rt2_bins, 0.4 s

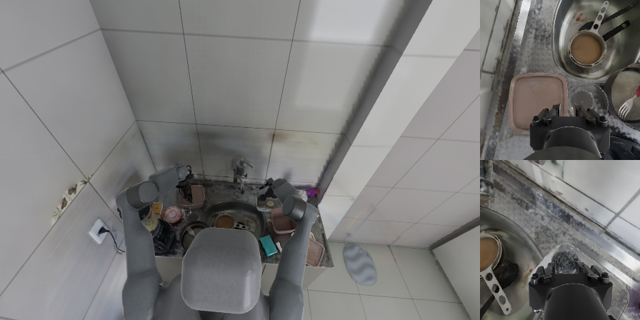R 713 -201 182, 31 26 -92, 65 -76 0, 42. L 605 264 266, 3 -13 -99, -97 -23 0, 30. Camera -97 -69 1400, 69 3 -72, 7 -100 3

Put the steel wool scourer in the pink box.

0 127 127 146 128 128 128 142 128 128 128 128 128 128 170
